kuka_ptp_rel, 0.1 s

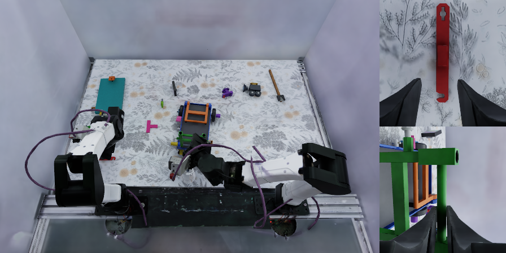R joints 79 83 36 30 43 -66, 206 26 167, 80 55 -23, 29 -3 96, 9. L joints 1 76 44 -58 -43 -87, 194 398 67, -1 68 -73, 100 -1 -2, 35. Camera -194 36 937, 50 1 -86, 0 -100 -1

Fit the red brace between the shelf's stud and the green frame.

R: GRIP(0.0)
L: PTP_REL {A1 -0.08, A2 -0.10, A3 -0.02, A4 0.08, A5 -0.12, A6 -0.09}
L: GRIP(36.1)
